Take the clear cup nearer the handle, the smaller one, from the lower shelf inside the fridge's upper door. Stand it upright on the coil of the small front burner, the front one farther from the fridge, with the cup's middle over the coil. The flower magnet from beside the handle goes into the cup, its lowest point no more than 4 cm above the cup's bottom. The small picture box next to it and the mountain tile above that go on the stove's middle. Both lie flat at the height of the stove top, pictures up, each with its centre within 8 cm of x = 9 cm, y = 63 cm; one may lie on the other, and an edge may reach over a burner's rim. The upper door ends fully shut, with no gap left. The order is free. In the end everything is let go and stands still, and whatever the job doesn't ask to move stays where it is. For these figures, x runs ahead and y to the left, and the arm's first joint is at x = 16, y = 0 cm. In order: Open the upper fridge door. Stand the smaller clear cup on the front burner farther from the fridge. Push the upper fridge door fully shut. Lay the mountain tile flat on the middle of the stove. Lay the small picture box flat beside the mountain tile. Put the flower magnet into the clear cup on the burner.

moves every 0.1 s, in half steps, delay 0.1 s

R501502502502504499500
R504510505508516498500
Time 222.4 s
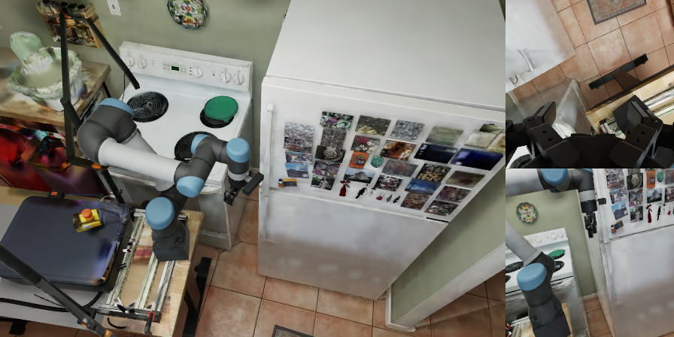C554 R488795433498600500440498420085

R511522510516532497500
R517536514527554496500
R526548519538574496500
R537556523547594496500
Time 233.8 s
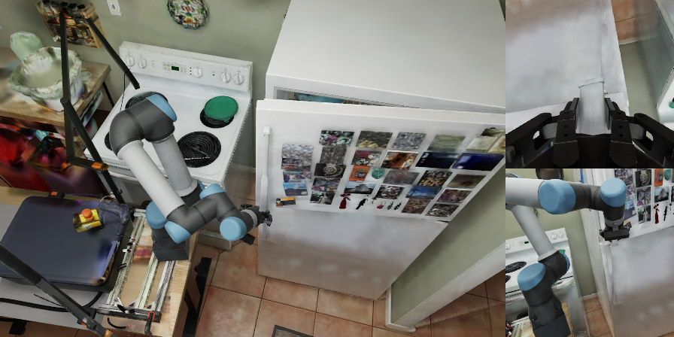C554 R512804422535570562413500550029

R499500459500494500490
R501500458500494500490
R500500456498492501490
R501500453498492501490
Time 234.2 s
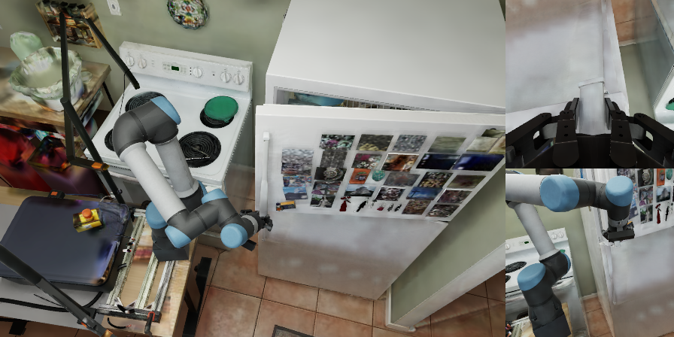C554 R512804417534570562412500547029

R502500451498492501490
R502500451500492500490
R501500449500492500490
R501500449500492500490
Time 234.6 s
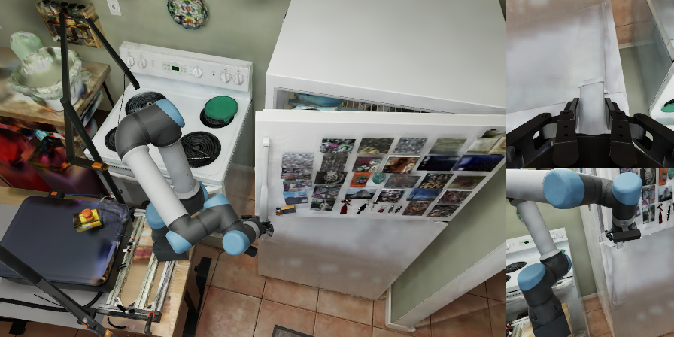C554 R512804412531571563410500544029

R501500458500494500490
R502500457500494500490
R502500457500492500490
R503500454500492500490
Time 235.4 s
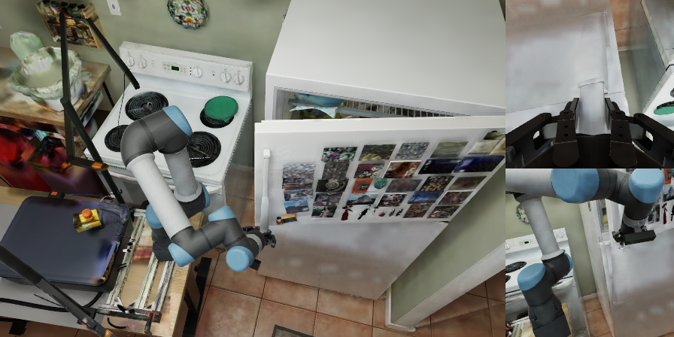C554 R513804401528570565408500539029

R505500449498492501490
R504500456498494501490
R504500456500494500490
R504500456500494500490
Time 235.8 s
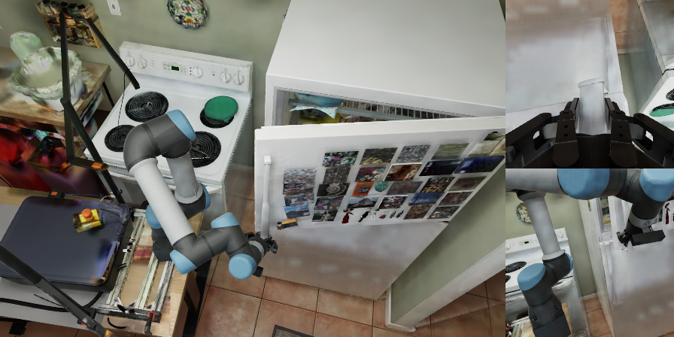C554 R513804395526571566407500536029

R505500454500492500490
R506500451500492500490
R508500450500492500490
R507500448500492500490
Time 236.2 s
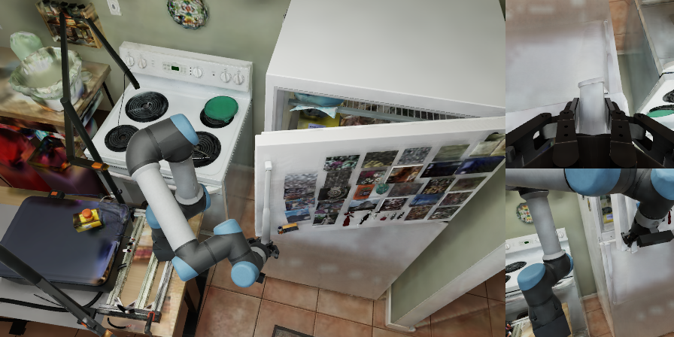C554 R514804390524571567406500533029

R507500448500492500490
R507500448498492501490
R507500457498494501490
R507500457498494501490
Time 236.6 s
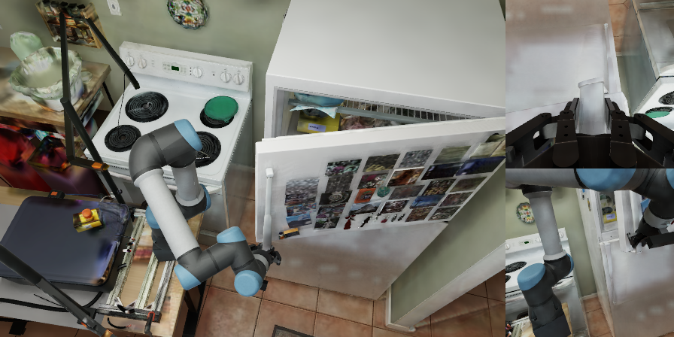C554 R515804384522571567405500530029

R509500456500494500490
R510500454500492500490
R511500451500492500490
R510500449500492500490
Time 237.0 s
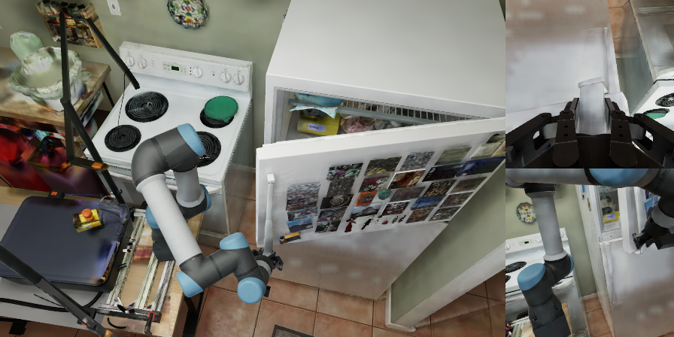C554 R516804380520571568404500528029

R512500448500492500490
R512500448500492500490
R512500448500492500490
R509500458500494500490
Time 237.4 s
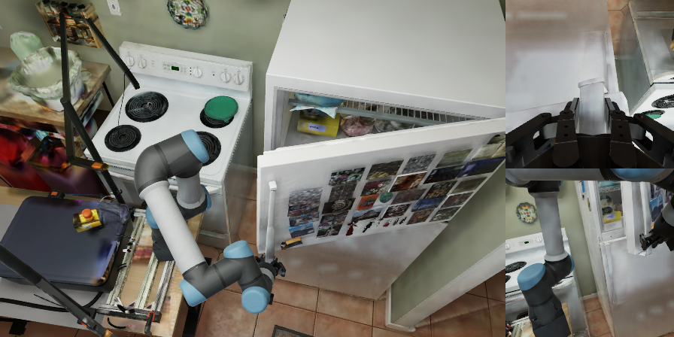C554 R517803374517571569403500524029

R509500458498494501490
R509500458498494501490
R512500455498492501490
R513500452500492500490
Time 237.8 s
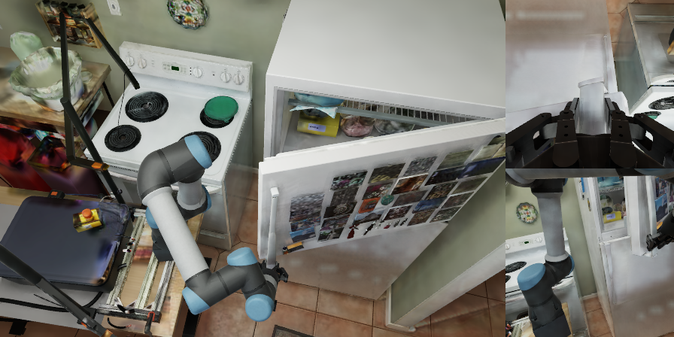C554 R519803369515571569402500522029

R514500449500492500490
R514500449500492500490
R514500449500492500490
R514500449500492500490
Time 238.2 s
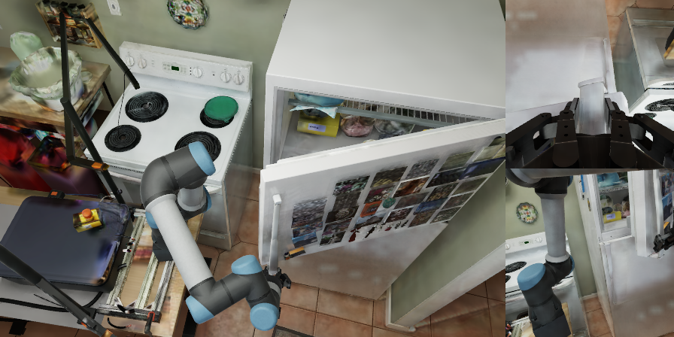C554 R520803363513571569402500518029

R512500459500494500490
R512500459500494500490
R512500459500494500490
R515500456500492500490
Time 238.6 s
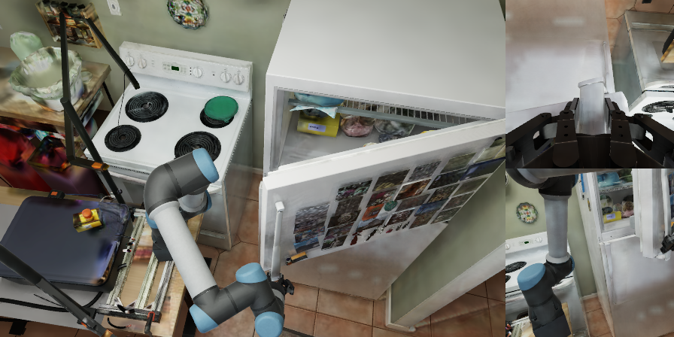C554 R522803358511571570401500516029

R516500453498492501490
R517500450498492501490
R517500450498492501490
R517500450500492500490
